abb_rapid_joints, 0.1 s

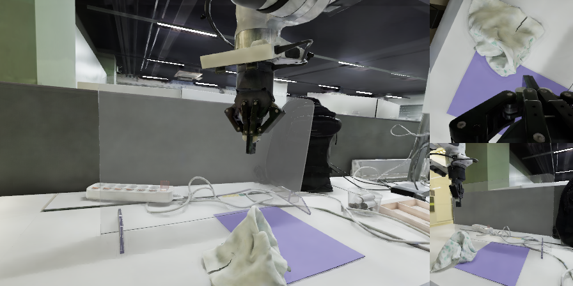R joints -4 -12 15 -147 3 135 69, 425 79 259, -1 -2 -100, 87 49 -2, 0. Camera 53 317 310, 92 -39 -10, -38 -92 6
MoveAbsJ [-3.9,-12.3,15.1,-146.8,3.0,135.2,68.5], vmax, fine, tool0;
g_MoveTo 0.2;

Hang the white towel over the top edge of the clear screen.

MoveAbsJ [-3.9,-11.1,14.9,-147.8,3.1,137.7,66.8], vmax, fine, tool0;
g_MoveTo 40.2;
